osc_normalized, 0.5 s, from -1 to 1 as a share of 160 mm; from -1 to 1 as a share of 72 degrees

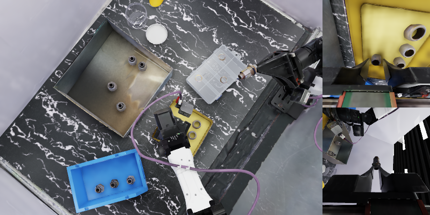R 178 -150 327, 37 93 3, -38 12 92, 18. L 274 119 26, 14 -28 -95, -97 -22 -8, 46. Camera 274 166 1027, 8 -11 -99, -80 -59 0

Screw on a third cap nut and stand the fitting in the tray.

[0.000, 0.000, 0.000, 0.000, 0.000, 0.000, 1.00, 0.004, 0.001, 0.000, 0.002, -0.004, 0.002, 1.00]
